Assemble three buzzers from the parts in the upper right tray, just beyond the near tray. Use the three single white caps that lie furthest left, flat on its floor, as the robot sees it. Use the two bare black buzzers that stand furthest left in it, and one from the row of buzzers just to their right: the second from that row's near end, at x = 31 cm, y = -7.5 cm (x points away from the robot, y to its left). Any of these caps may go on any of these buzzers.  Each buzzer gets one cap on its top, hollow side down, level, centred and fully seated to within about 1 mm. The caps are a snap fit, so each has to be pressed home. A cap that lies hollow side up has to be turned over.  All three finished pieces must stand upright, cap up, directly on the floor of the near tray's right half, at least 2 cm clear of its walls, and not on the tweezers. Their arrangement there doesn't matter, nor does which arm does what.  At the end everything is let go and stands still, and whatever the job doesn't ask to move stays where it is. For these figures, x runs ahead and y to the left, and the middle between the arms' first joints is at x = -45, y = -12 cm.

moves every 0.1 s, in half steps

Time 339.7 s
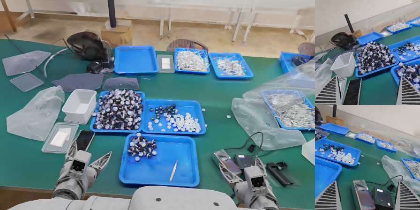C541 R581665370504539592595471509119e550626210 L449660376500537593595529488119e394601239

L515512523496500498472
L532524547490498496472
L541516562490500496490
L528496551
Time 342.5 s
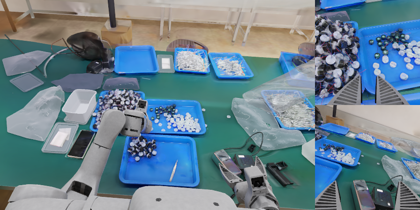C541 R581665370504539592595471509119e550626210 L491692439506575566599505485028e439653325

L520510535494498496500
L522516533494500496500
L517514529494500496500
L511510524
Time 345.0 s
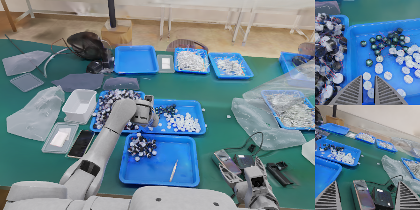C541 R581665370504539592595471509119e550626210 L499700449508580560599500487023e442645337

L496512500
L496512502
L494510500e488494503
L494510500e488494503
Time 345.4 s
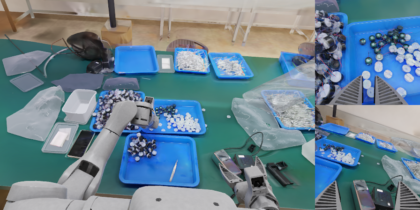C541 R581665370504539592595471509119e550626210 L499702449508580560599500487023e441645337

L492508502
L498506502
L500506502
L498506502
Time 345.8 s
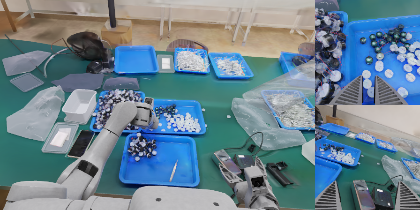C541 R581665370504539592595471509119e550626210 L499703449508580559599500487023e441644337

L494506502
L494506502
L496506500
L496506500
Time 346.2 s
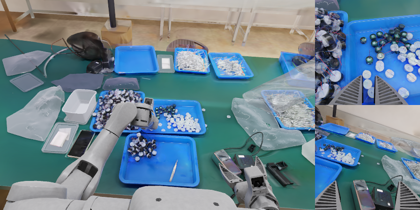C541 R581665370504539592595471509119e550626210 L499703449508580560599500487023e440644337

L496508500
L496508500
L496508500
L496508500
